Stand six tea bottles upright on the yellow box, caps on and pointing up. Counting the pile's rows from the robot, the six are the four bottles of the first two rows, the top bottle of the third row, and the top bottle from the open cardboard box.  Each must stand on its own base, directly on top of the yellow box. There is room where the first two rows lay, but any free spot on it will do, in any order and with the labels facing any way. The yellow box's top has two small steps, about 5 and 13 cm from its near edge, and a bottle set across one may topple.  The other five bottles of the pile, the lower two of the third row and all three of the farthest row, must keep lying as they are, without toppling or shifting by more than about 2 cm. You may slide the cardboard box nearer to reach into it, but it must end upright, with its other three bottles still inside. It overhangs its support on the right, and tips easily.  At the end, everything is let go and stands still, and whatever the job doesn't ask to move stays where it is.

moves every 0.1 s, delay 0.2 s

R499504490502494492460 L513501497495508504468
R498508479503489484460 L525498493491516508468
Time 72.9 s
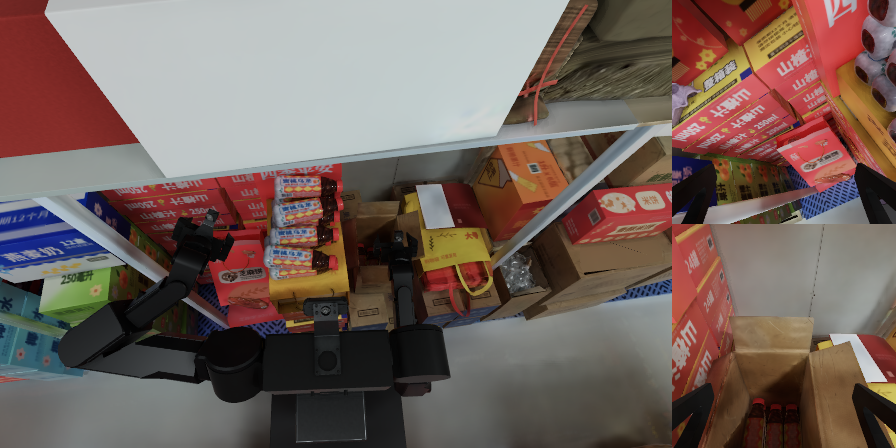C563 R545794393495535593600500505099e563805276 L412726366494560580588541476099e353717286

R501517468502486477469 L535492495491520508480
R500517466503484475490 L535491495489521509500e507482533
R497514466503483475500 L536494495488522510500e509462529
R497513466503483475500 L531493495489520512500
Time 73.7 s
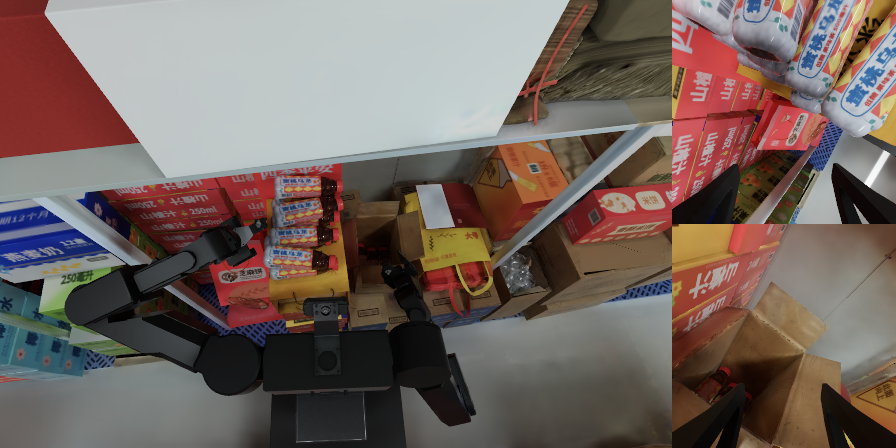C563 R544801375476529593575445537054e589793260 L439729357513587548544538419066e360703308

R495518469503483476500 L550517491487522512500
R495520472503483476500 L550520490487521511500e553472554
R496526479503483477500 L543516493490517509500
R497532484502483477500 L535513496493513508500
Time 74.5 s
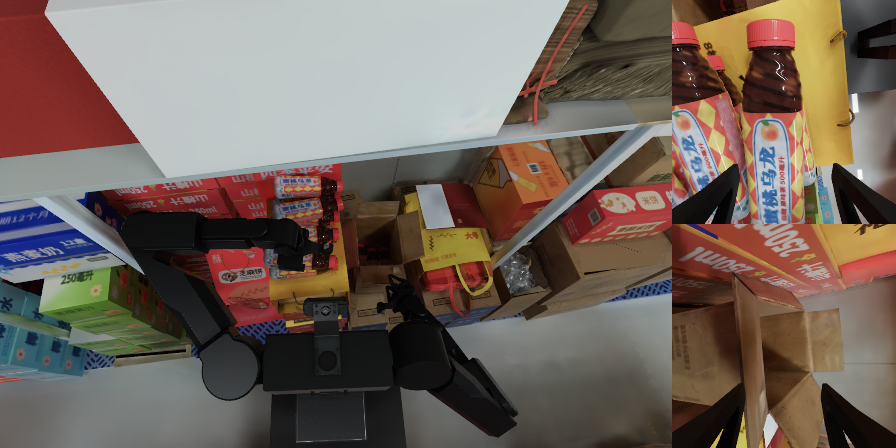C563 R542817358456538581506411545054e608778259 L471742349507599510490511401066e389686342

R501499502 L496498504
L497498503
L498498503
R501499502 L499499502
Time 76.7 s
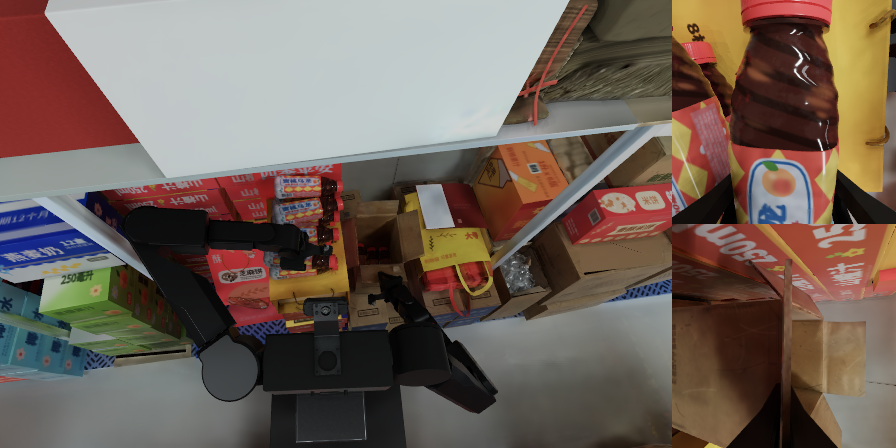C563 R536830370456539581498410543003e601787272 L470755354505599512494512401056e393683344

R497502500 L503500498500501500460
R497502500 L502500499
R497502500
R497502500
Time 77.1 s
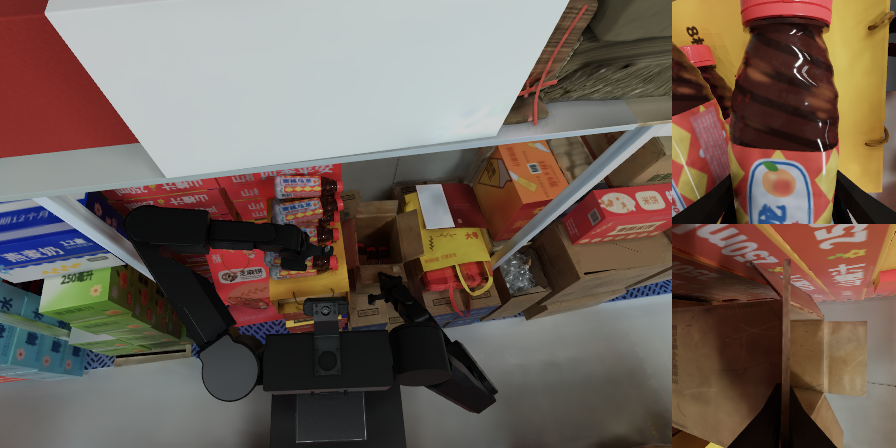C563 R536830370456540580498410543003e601787272 L471755354505599512493512401056e394682344

R497502500
R497502500 L501488498
R497502500 L501477496
R497502500 L495467499503500494490e485476475
R497502500 L489464502505498489490e469481464
R497499501 L470470504504493485490
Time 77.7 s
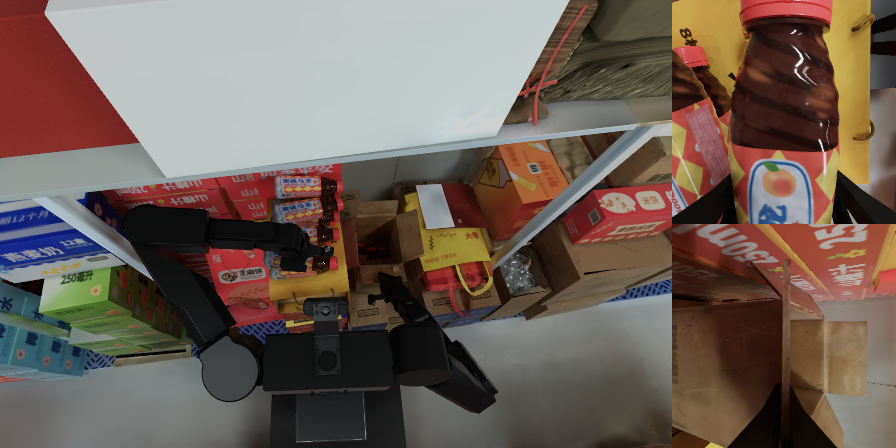C563 R536830370456540580498410543003e601787272 L472752352506599510491510401056e392681342

R497496501 L463477501503493480490
R497493502 L461476500504493478490
R497490503 L463474502505493478490
R496488504 L467477503504494481490
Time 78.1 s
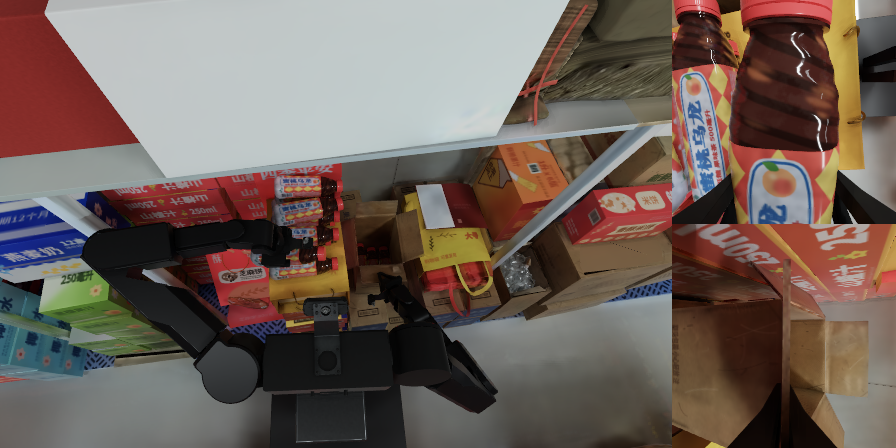C563 R535830370456541580497410544003e601787272 L462742352527595514500515401056e376681325

R496485505 L470479504504494483490
R497486504502500503497 L483486506503495490490
R496487504502500503497 L490492508502495496490
R497489503502500502497 L498495506
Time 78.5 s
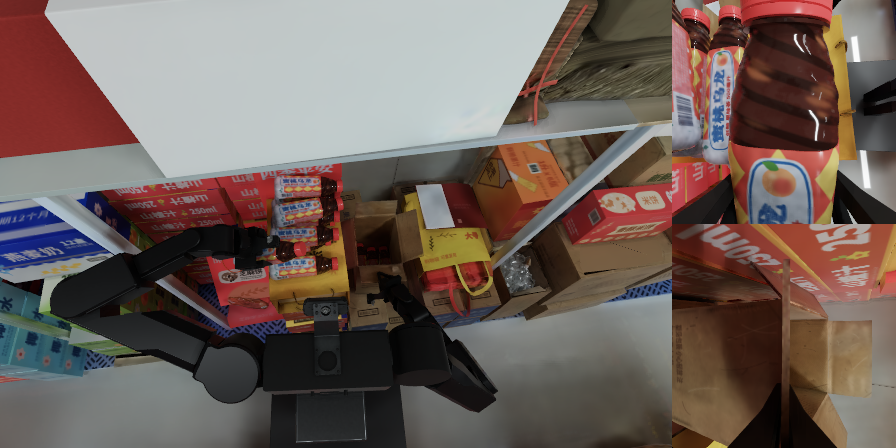C563 R535830370456543579497412546003e601787273 L452735350548586519507518402056e362690305

R497488503502500503497 L499496504
R496488503502500503497 L499496504
R497489503502500502497 L499496504
R496489503503500502498 L498496504
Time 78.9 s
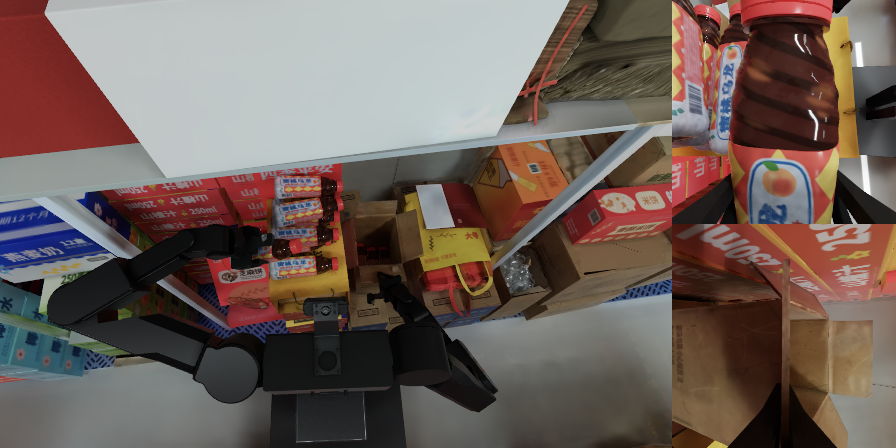C563 R535830370456543579497412547003e601787273 L451734350549585521509519402056e360691302

R496489503503500502498 L498497503
R496490503503500502498 L499499502
R497490503503500502498
R497491503
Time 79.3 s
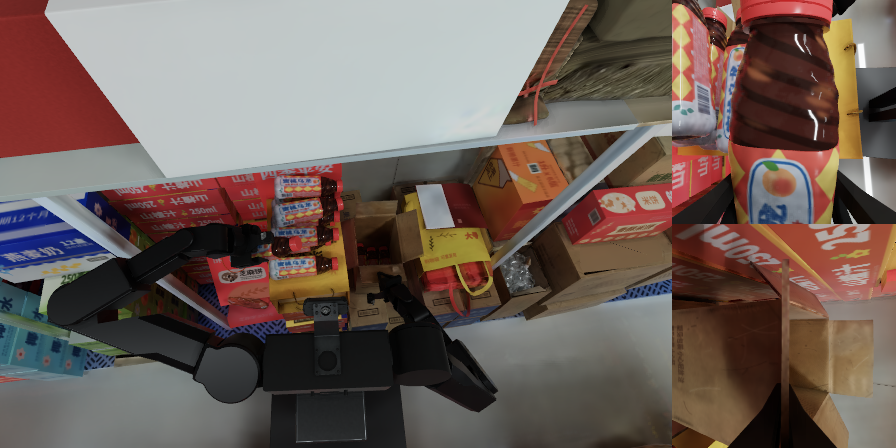C563 R535830370456544579497412547003e601787273 L450733351549584522510520402056e360691302

R497491502
R498491502
R499492502
R498492502
R498492503
R498493503
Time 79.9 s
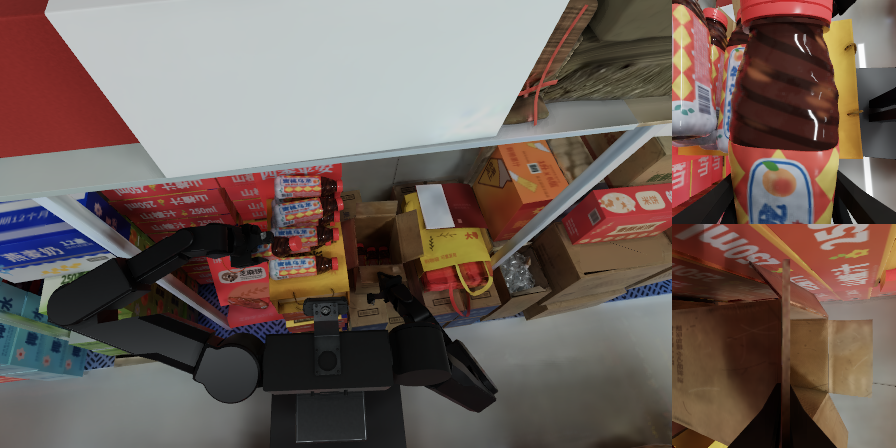C563 R535829370456543579498412547003e601787273 L450733351549584522510520403056e360691302

R499494502
R499496502
R499497502
R499498502
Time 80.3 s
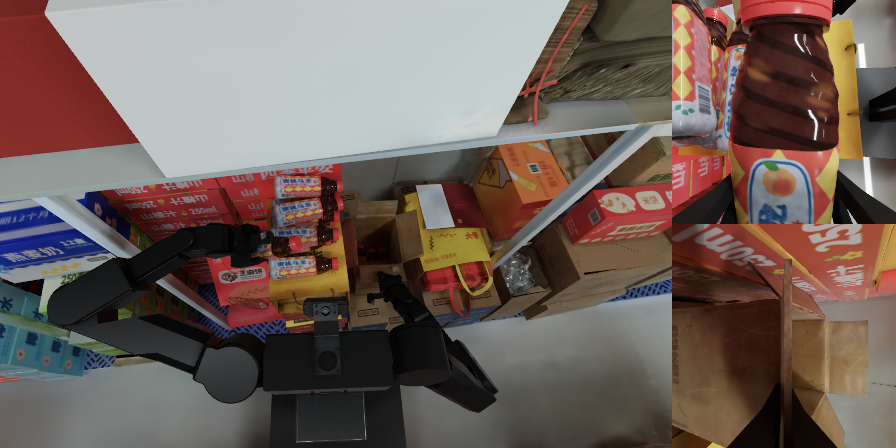C563 R535828370456542579498411546003e601787273 L450733351549584522510520403056e360691302

R500498502
R500498501
R500498501
R500498501
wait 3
R499498494 L494501501501499494490
R500496488 L488503502501497488490
R499496475 L479506503500494484490
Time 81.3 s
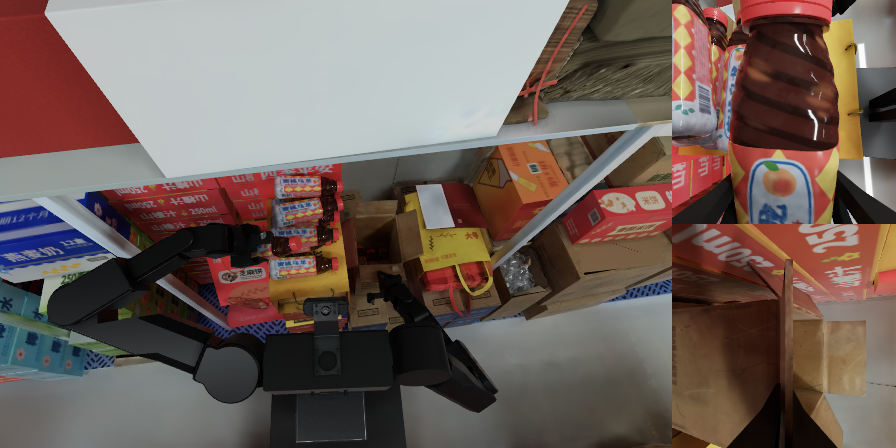C563 R535828370456542579498411546003e601787272 L451733351551583523510521403056e360692300

R499498466 L478506504501494483490
R499500462 L480505503501494484490
R500501464499499498497 L481505503500495484490
R501502464 L480506502500495484490
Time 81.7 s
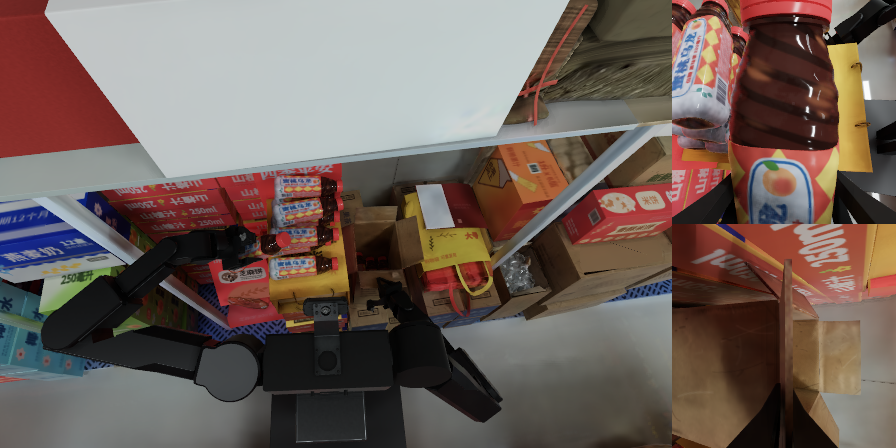C563 R534826362455540580500411545004e602785266 L445734353566569529519521404056e356699289

R502503463 L479507503500495484490
R501504462 L479508502499495484490
R501504461 L480509503499495484490
R500504461 L481509502500495484490
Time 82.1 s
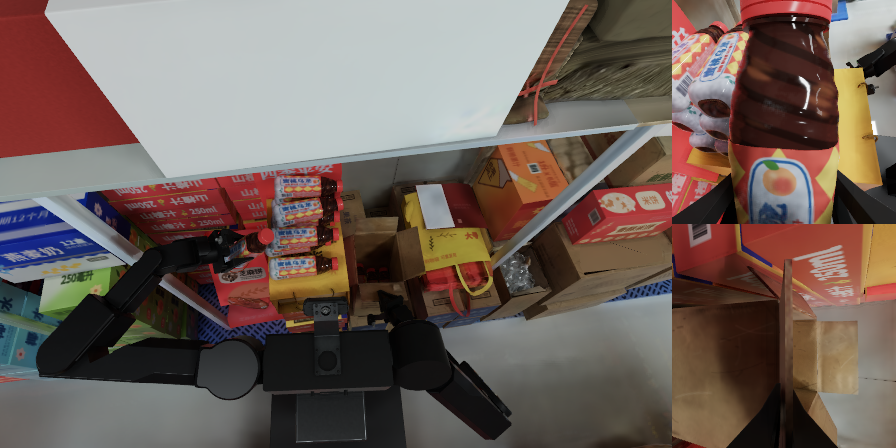C563 R534825350455540580500411545004e605780257 L438734353579550534528520406056e354704278

R500504460 L480509502499495484490
R499504464498498499497 L480509501499495483490
R499505467498498499497 L480509502499495484490
R499509471498498498497 L481510501499495484490
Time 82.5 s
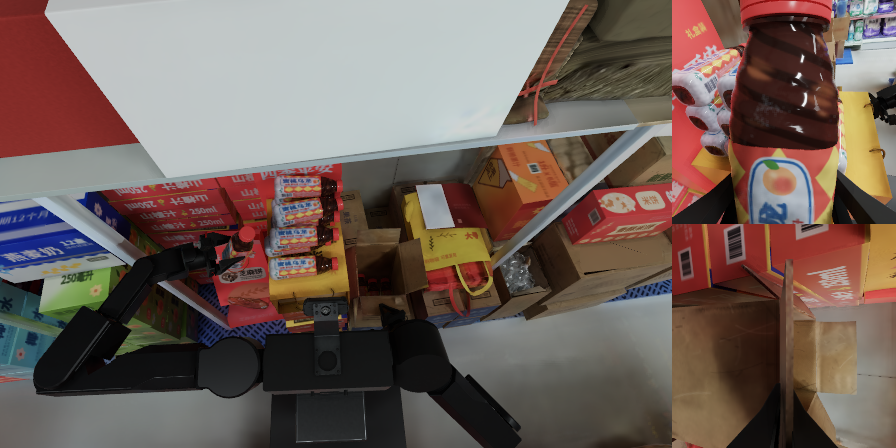C563 R535825338456540580500411545004e606775249 L432736355587529540537516408056e353706272

R498514471498498499497 L481509501500496484490
R498520472497498499497 L482509500499496484490
R498526471496499498497 L481509501499496484490
R498529473495499498497 L484508500499497485490
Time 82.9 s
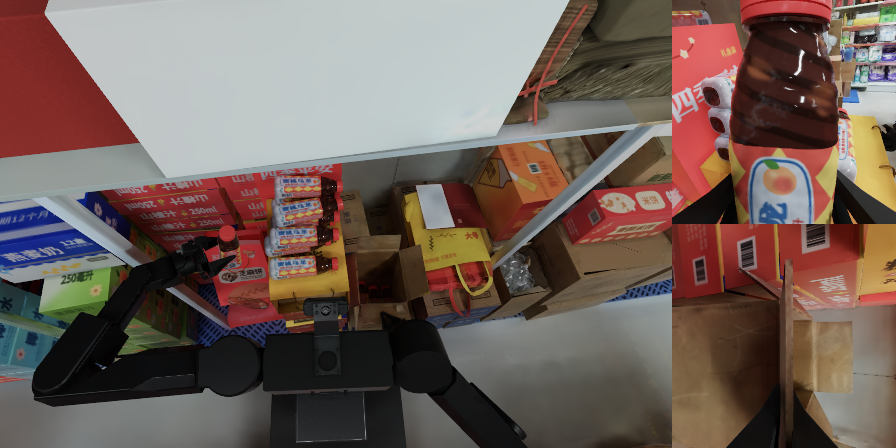C563 R536825331455538581500409542004e607772244 L424737356589506545545509411056e353706270

R499531475494499498497 L486509500498497488490
R499529478493499498537 L494507499498498493490
R499528478492499498537 L500504498
R500533477490500496527 L503501496
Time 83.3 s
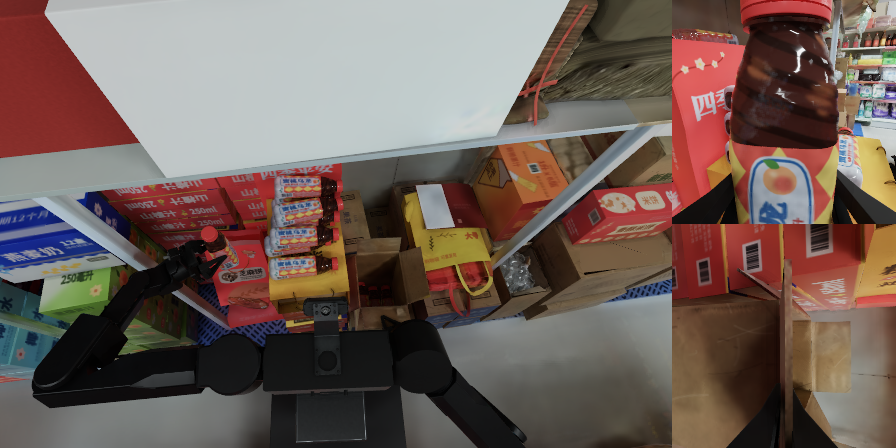C563 R536825329454534582501408538008e606771243 L418739356586490550550501413056e353707271

R505542476488501494507 L504500496
R505542477488501494500 L504500497
R505542477488501494500 L504500497
R505542477488501494500 L503500497
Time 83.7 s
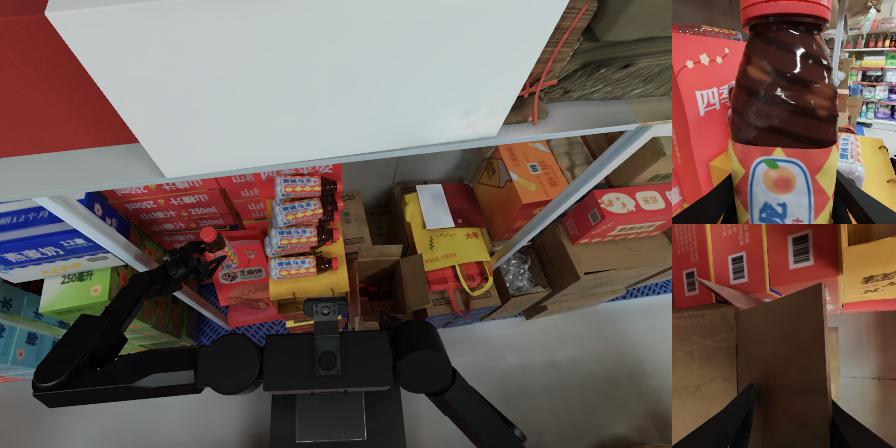C563 R534822329452530582502407536040e606771243 L417740357586490551551500414055e353707271

R506540477488501494500 L502500498
R506539477488501495500 L502499498
R513532463489500495500 L502499498
R520525449489500495500 L502499499
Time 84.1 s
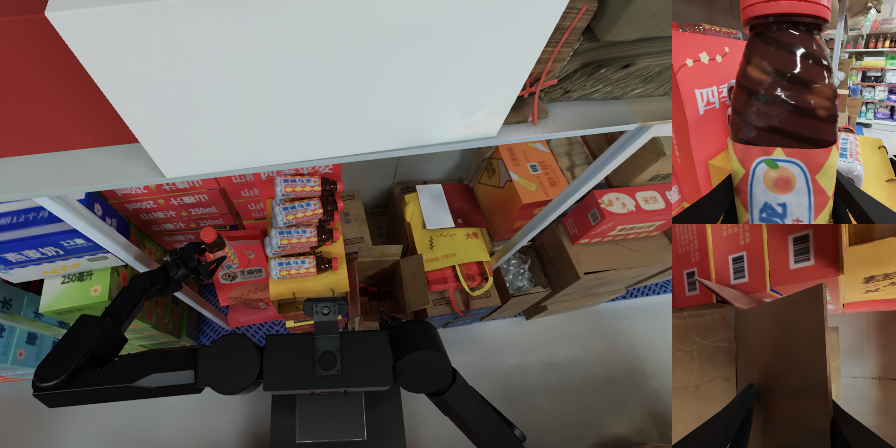C563 R534822329452531582502407536040e607771242 L417741356586490551551500414055e353707271

R526517440489501494500 L502499499
R530523435486499492500 L502499499
R525518443482497493511
R521508454479495495511
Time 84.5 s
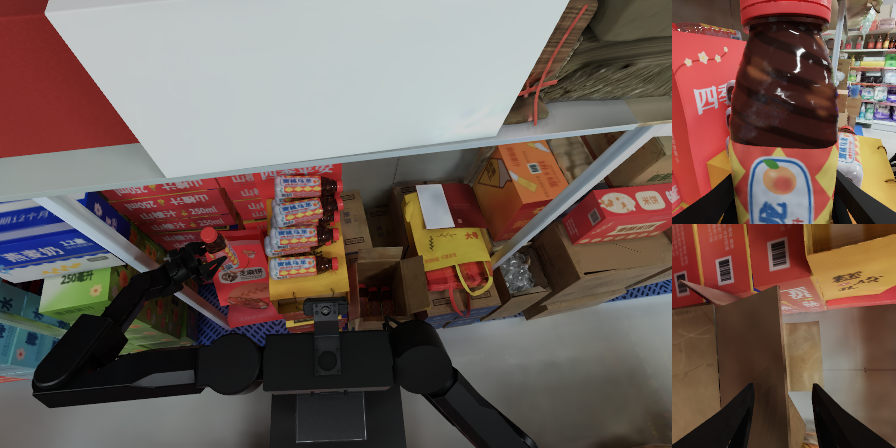C563 R538814322453525584506405532041e610762239 L417741356586490550551499414055e353707271

R513490475478493499507
R508486486476491499500
R499485499477488501500
R495491506476488501500
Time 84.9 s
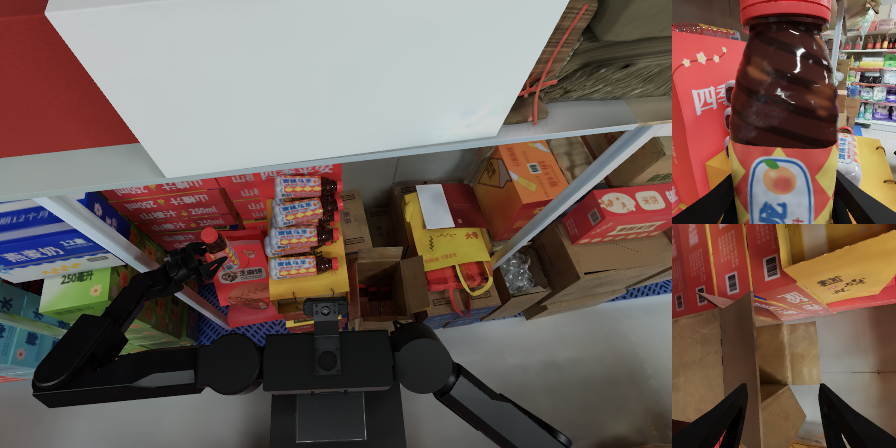C563 R542801316446535577508411546051e622745243 L418741356586489550550499414055e353707271

R494497515477488500500
R494496525479488500500
R496498529480489500500
R499499534481490500500
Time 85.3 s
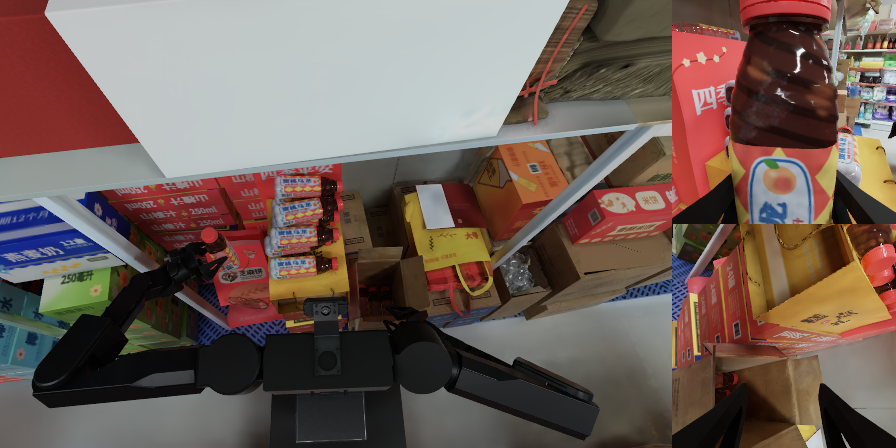C563 R533784323429544555509428569051e632735265 L418741356586489550550499414055e353707271

R500501539480492499500
R501502546480494500500
R498501554480496502500
R493501555478496503500
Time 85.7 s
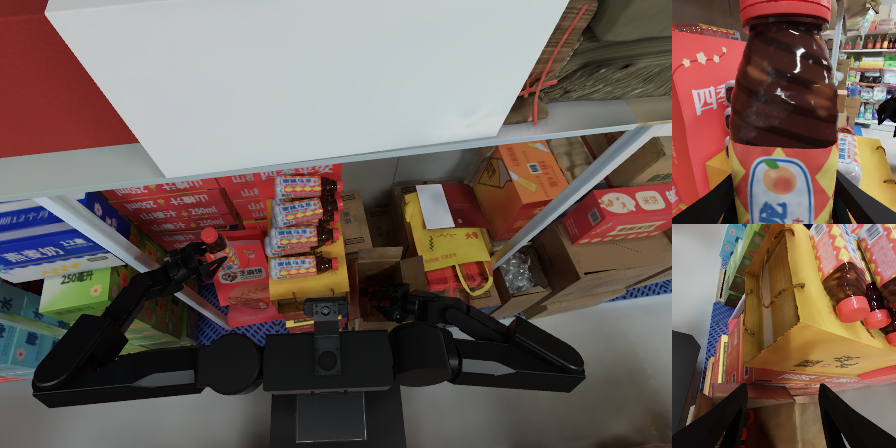C563 R524769331416546528498445584051e632738284 L418741356586489550550499414055e353707271

R486501555479496503500
R479503553478496504500
R477508546481497503500
R480515540483498501500
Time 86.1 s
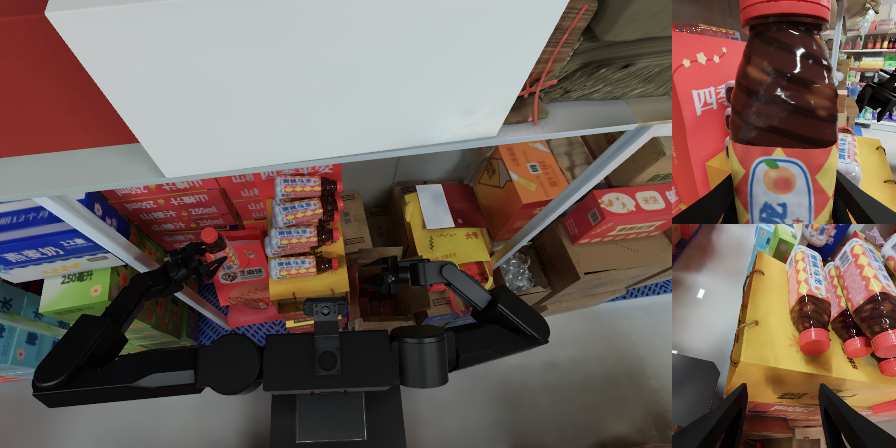C563 R514758344410542509491461592051e624750305 L418741356586489550550499414055e353707271

R494523528486501498500
R504527521490503496500
R509529514491503495500
R509529514491502495500
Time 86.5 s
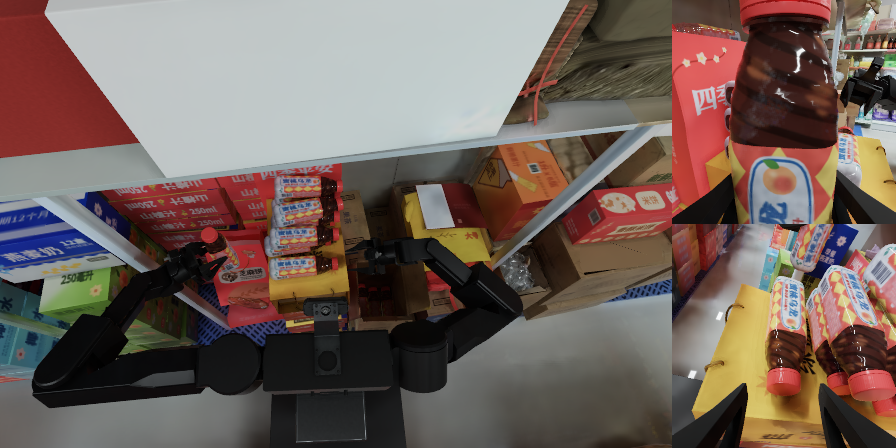C563 R505753352407537500488470594051e615755321 L418741356586489550550499414055e353707271

R509529513491502495500
R509528515491503496500
R508522514493504497500
R506516510495503498500
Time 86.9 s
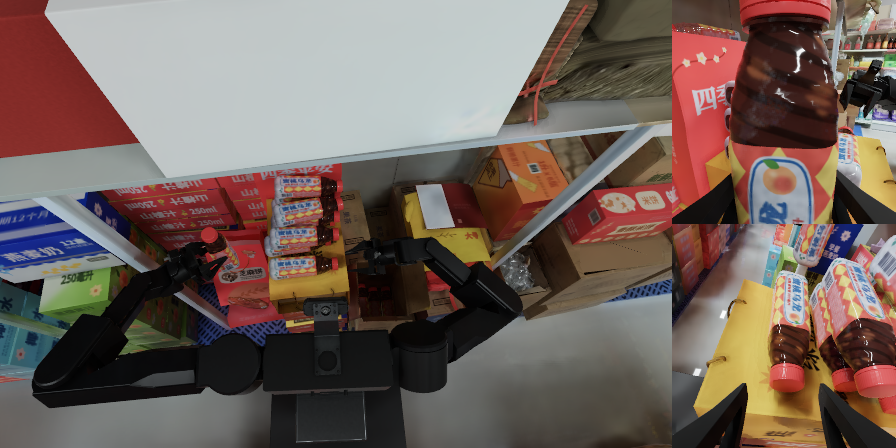C563 R505755352408538499487472595051e615755321 L418741356586489550550499414055e353707271

R503511504496501499500
R502507503
R501503502
hold
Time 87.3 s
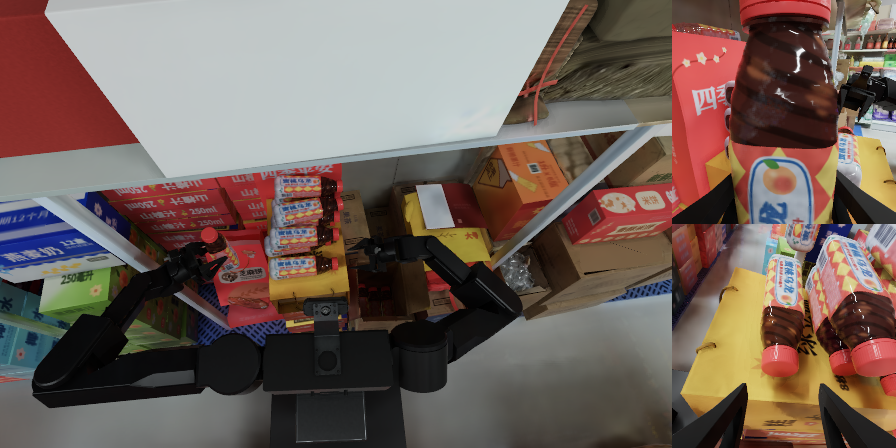C563 R507759355408540499489476597051e615755321 L418741356586489550550499414055e353707271

hold
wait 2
R489509499
R478517498500499499500
R470520497
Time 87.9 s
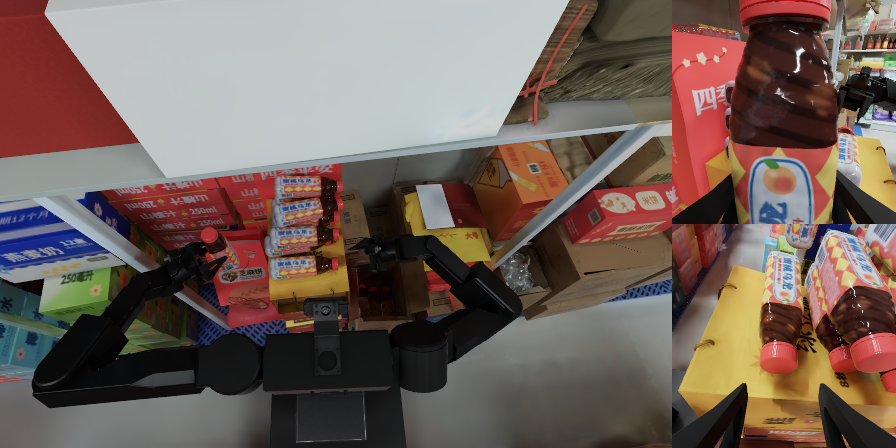C563 R507760356409541499489477597051e614756321 L418741356586489550550499414055e353707271

R469514498
R476511501
R479510501
R487506501
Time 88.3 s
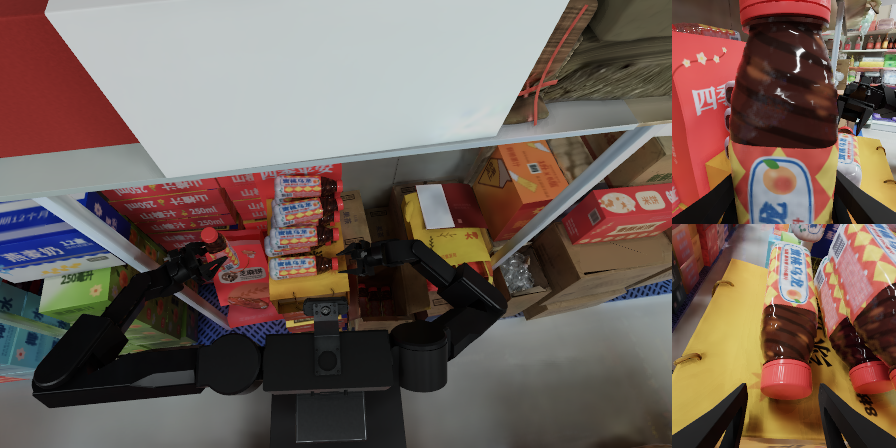C563 R497767354409541498488478597051e608763324 L418741356586489550550499414055e353707271

R494502500
R499501502501500500460
R499501502502500500460
R499501502502500499461
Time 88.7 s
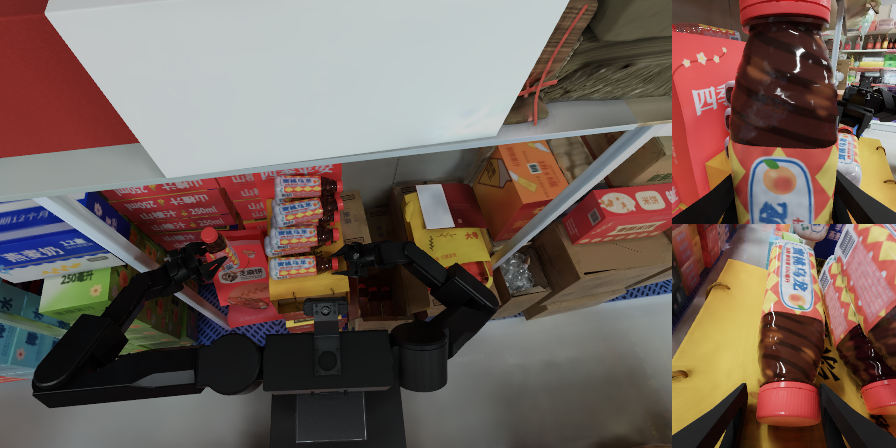C563 R493768354409541497488478597045e604767326 L418741356586489550550499414055e353707271

R499501502501500499462
R499500501501500500463
hold
R497482497499501499490
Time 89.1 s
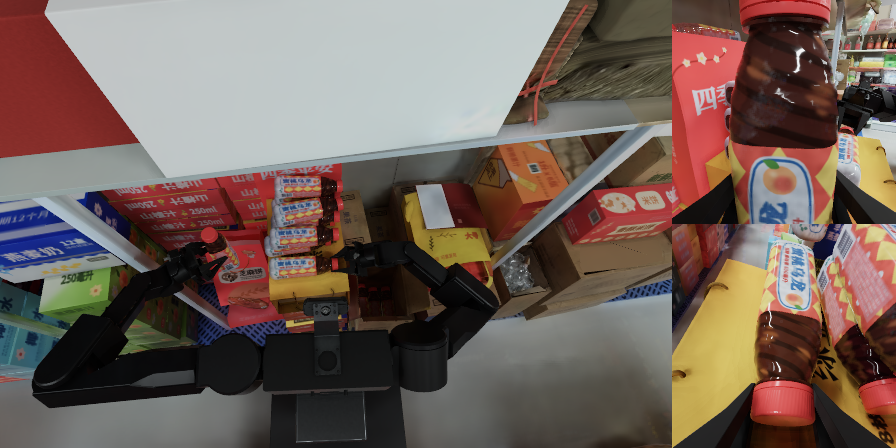C563 R493768354409541498488478597038e604766327 L418741356586489550550499414055e353707271

R494463494496501498490
R488445489494499498490
R482432488494498499490
R474430488495497500490
R469433489495496500490
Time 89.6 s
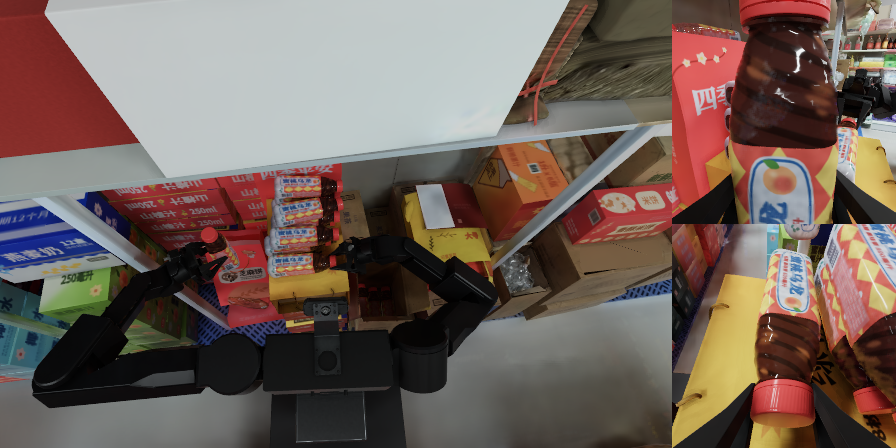C563 R491759354413548496491492599038e602761333 L418741356586489550550499414055e353707271

R467436490498496501490
R468436490502497501490
R477449490503496494490
R486460491505495487490
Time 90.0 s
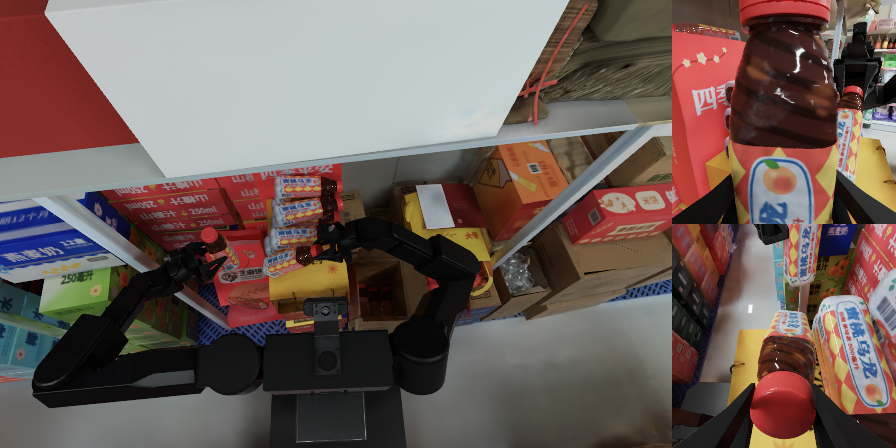C563 R480738353415552492492503600038e590751350 L418741356586489550550499414055e353707271

R491470496505497484490e486428526
R492473499504499485490e490424519
R493478501505500483490
R491481500503499483490
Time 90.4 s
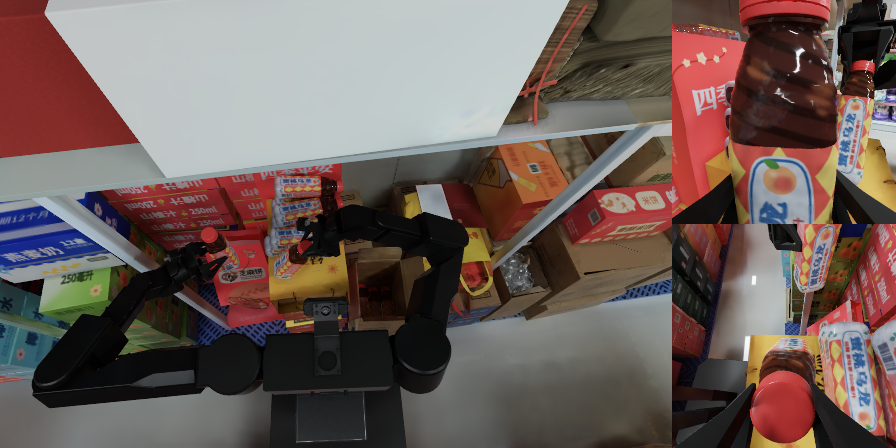C563 R475726350428569490488502599038e578731363 L418741356586489550550499414055e353707271

R483486496502498484490e472438509
R481488497503499485490e472435504
R489490502504500490490
R489491501502500493490
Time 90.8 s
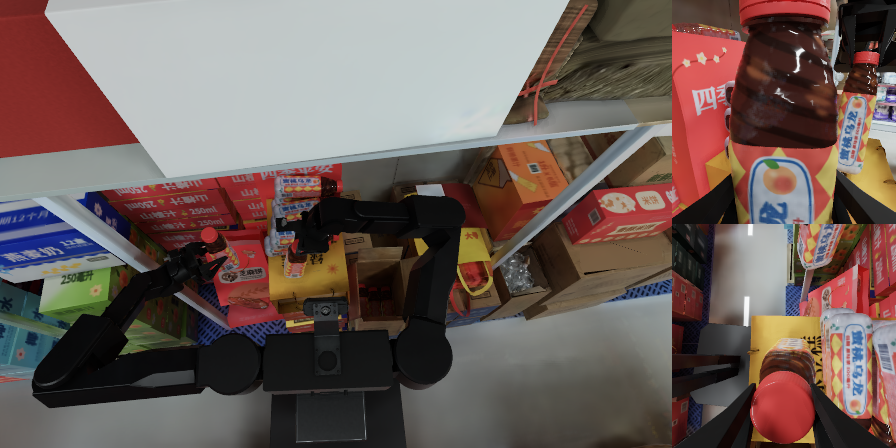C563 R472723349449586492487502599038e570710367 L418741356586489550550499414055e353707271

R490494499501500492490e485461495
R488491497502499492490e484452492
R491488501504500493490
R494491501501501497490
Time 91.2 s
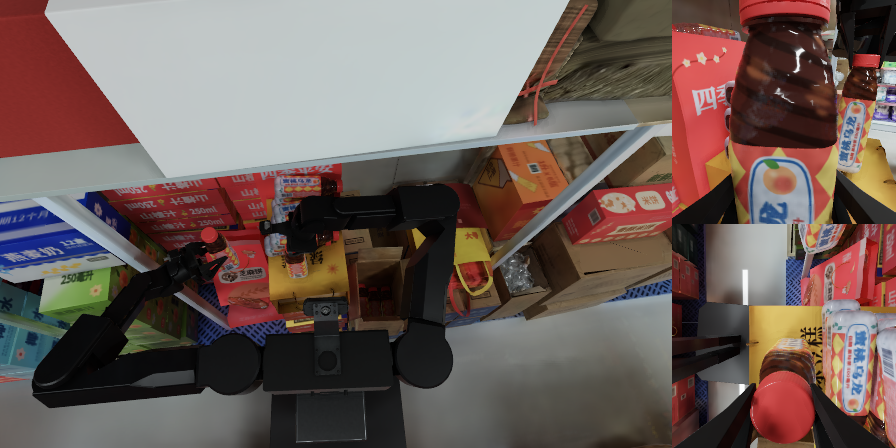C563 R468724348462592493487502599038e563696367 L418741356586489550550499414055e353707271

R494494499500500497490e492470491
R493492498501500496490e490460487
R493489502504501493490
R492490501502500497490
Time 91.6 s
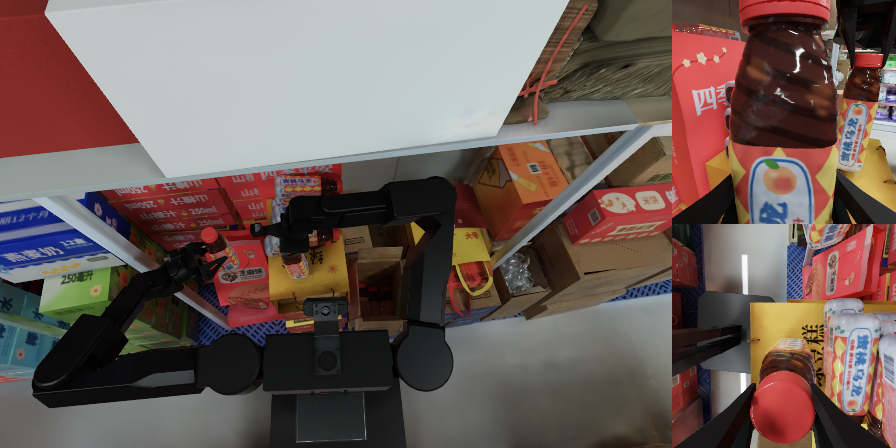C563 R466724348470595494487503599038e558686365 L418741356586489550550499414055e353707271

R495493498e495481492
R499492500e502482491
R501490502
R499490501
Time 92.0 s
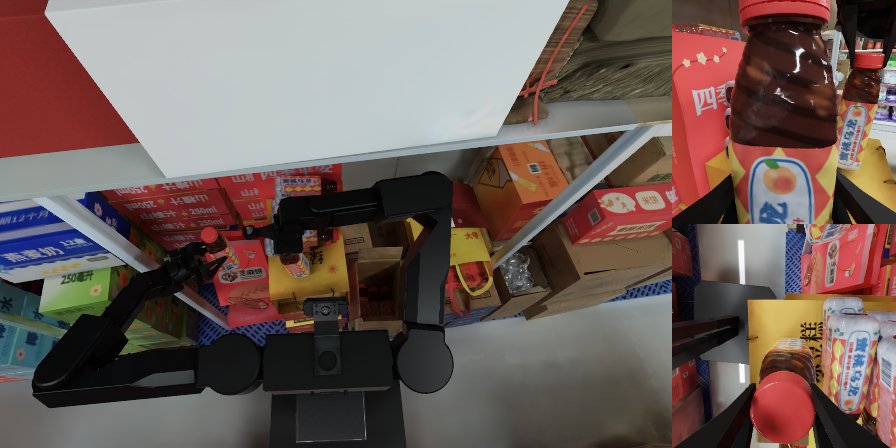C563 R463724347476597495486502599038e554678362 L418741356586489550550499414055e353707271

R500491501
R499492501
R499493500
R500495500
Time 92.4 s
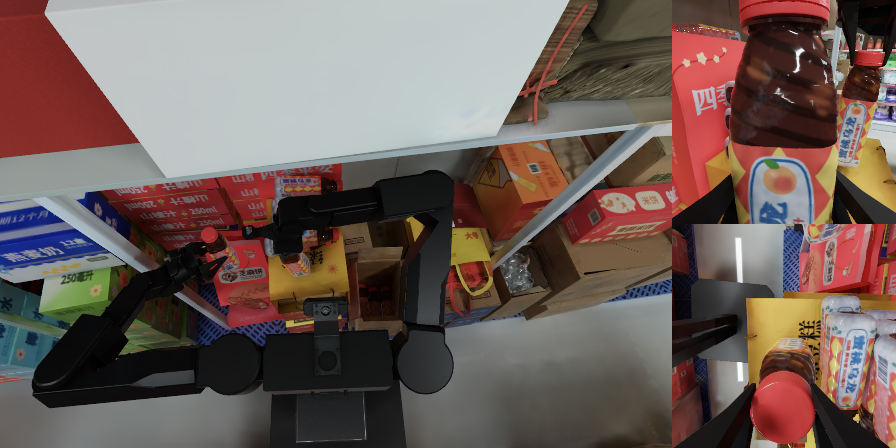C563 R463723348476597496486501599038e553676361 L418741356586489550550499414055e353707271

R501497500
hold
hold
hold
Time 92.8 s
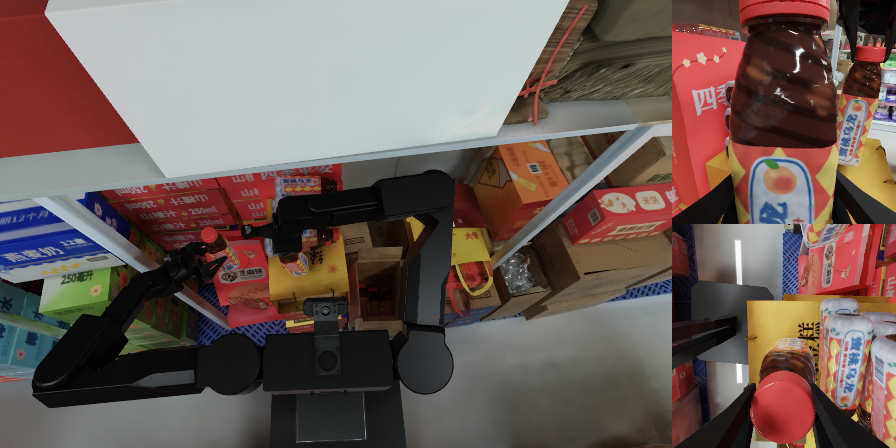C563 R463722347475597496486500599038e554675361 L418741356586489550550499414055e353707271

hold
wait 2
R495501501498500502490
R491503502497500505490
R487505503495501507490e497499500
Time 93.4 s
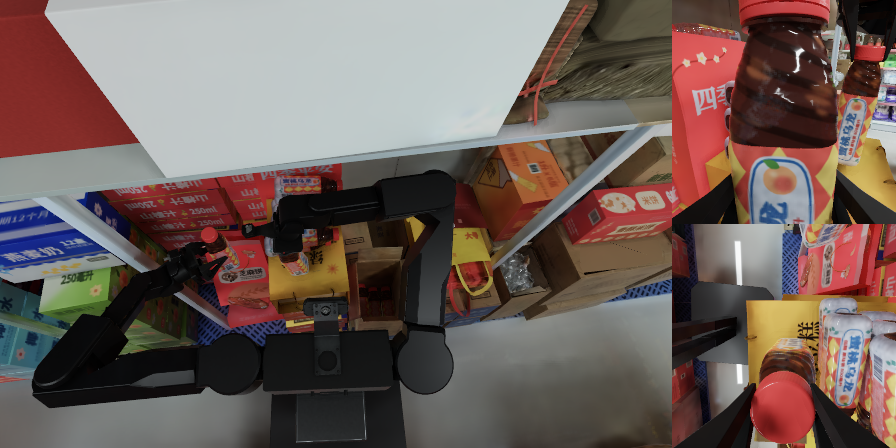C563 R463722348474597496486500599038e554675361 L418741356586489550550499414055e353707271

R486508503494501507490e496500501
R493515506496502502490
R494515506498501501490
R496517504
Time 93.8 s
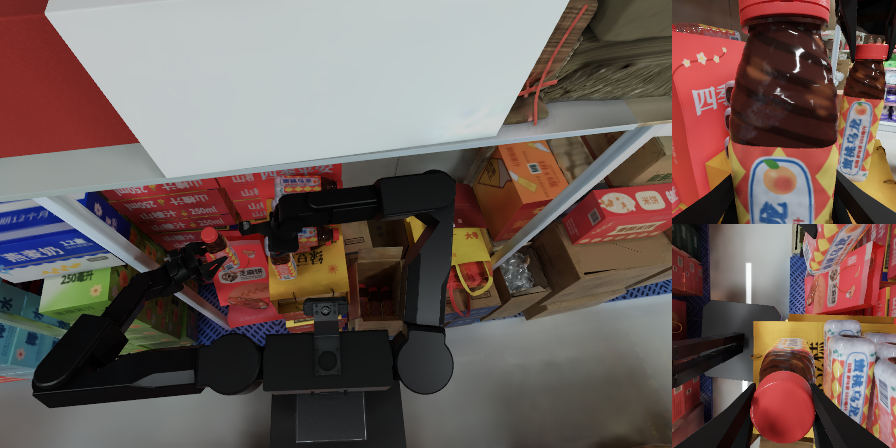C563 R458722347465593490486505599038e554675361 L418741356586489550550499414055e353707271

R498520503
R499517501
R499511500e496501501
R499509499500500499517e497500500
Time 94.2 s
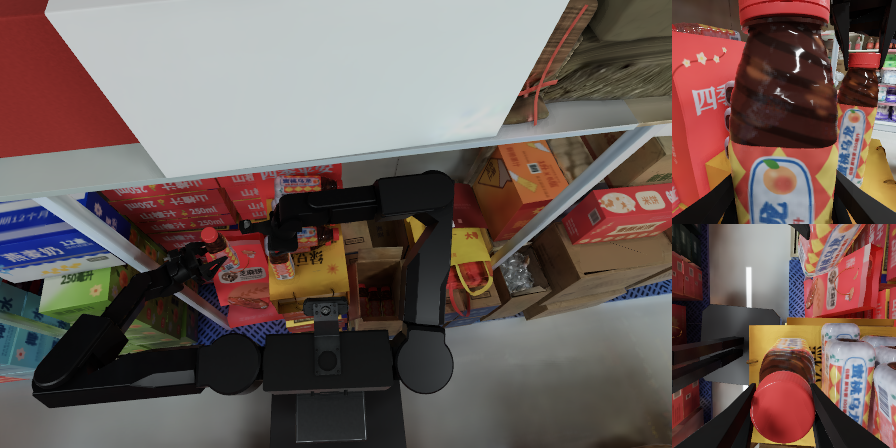C563 R457725349463592490487506599038e553677362 L418741356586489550550499414055e353707271

R500509499500500498517
R500506498500499499516
R500507498
R500507498
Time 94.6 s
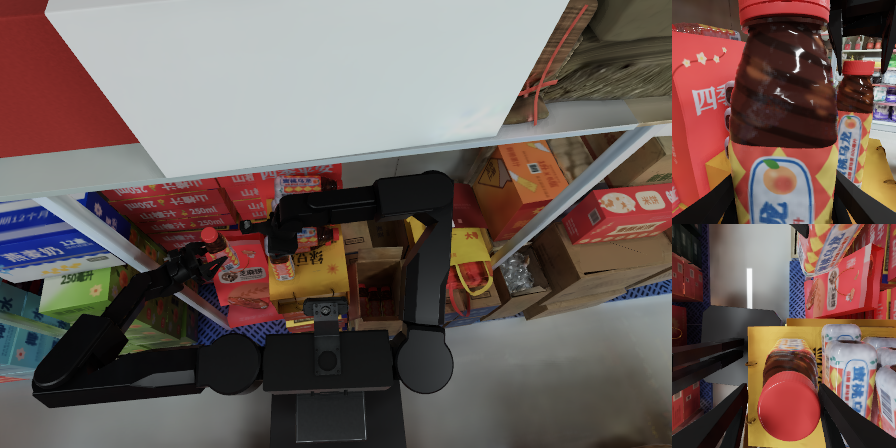C563 R457726349463592489487506599051e553677362 L418741356586489550550499414055e353707271

R500506499
R500504499
R500503499
R501503500
R508486501
R515469503
R530469513500501505500
R542473526502502512500
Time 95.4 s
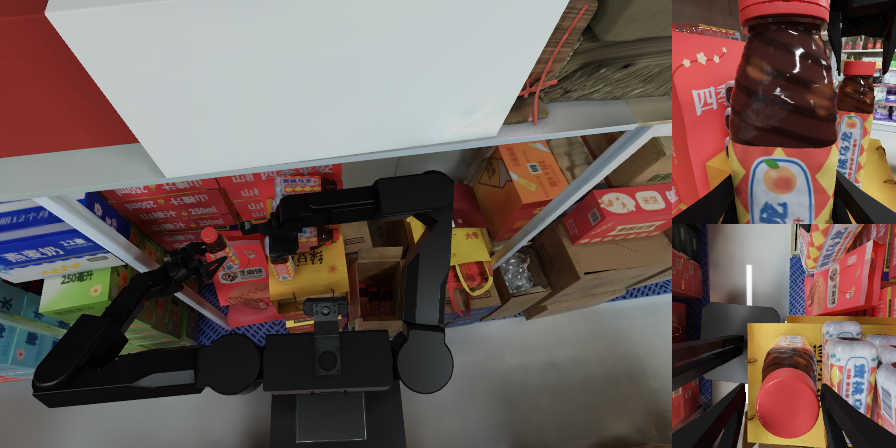C563 R459725348465593489486507599053e556677361 L418741356586489550550499414055e353707271

R554491531501504513500
R554503527501502513500
R553509523500500513500
R553507525501501514500
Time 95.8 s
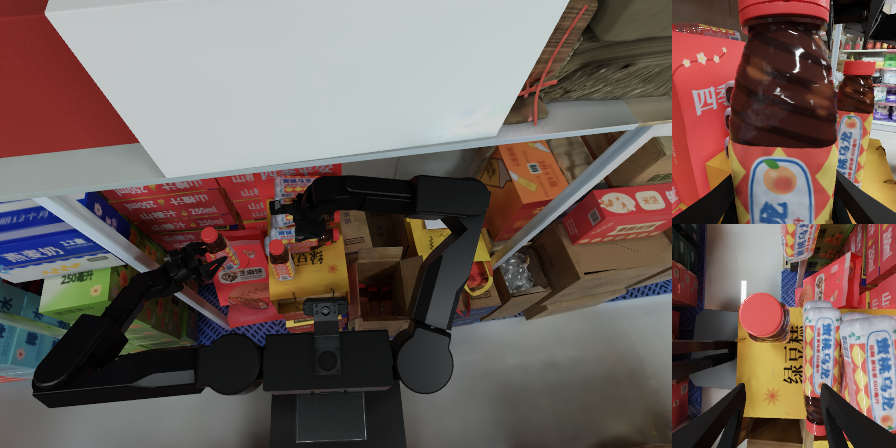C563 R475717358453588492486501599053e576680357 L418741356586489550550499414055e353707271

R554509528501502515500
R553512528501503515500
R547524529501504518500
R542533527501503521500
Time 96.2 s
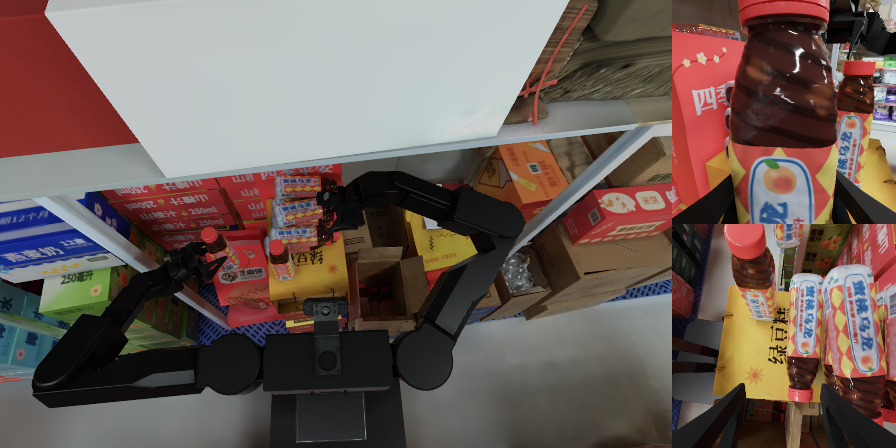C563 R495721367437577492482496598053e598695350 L418741356586489550550499414055e353707271

R528548517499503521500
R515555512500504521500
R506549502500501517500e509558484
R504541501499502513500e505550486
